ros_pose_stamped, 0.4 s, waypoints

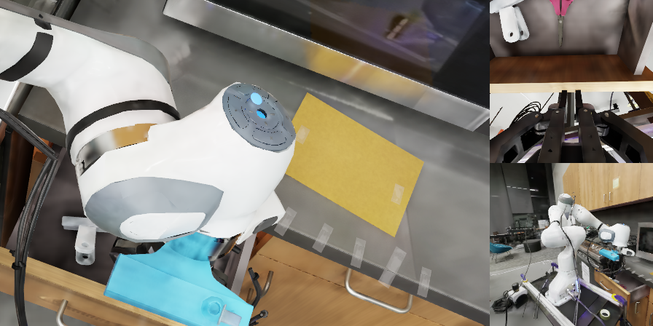R 226 -188 142, -17 9 -98, -43 -90 0, 13. Camera 3 2 1008, 39 -33 -86, -13 -95 30
pose: {position: {x: 0.2256, y: -0.1884, z: 0.1423}, orientation: {x: -0.971, y: 0.218, z: 0.094, w: 0.023}}
gripper: {position: 0.0127}

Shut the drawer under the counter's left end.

pose: {position: {x: 0.1749, y: -0.1580, z: 0.1370}, orientation: {x: -0.958, y: 0.217, z: 0.185, w: 0.043}}
gripper: {position: 0.0134}
